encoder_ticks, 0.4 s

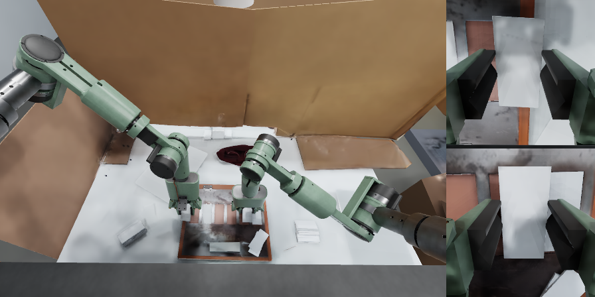R joints 134 -98 -127 -86 20 115 62, 408 -89 45, 13 -7 -99, -4 -100 6, 34. L joints -1 83 32 -99 -92 49 77, 400 130 50, -13 5 -99, 0 100 5, 34. Torso joints 650. Base. Head 0 52. Camera 106 -1 783, 62 0 -78, 1 -100 0
3567,928,606,1068,2273,3353,2748,34,2038,2997,2409,920,1007,2609,2919,34,650,0,0,2048,2048,2634

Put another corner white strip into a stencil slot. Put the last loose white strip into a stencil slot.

3577,933,586,1072,2294,3347,2770,32,2049,3024,2403,961,988,2612,2943,32,650,0,0,2048,2048,2633
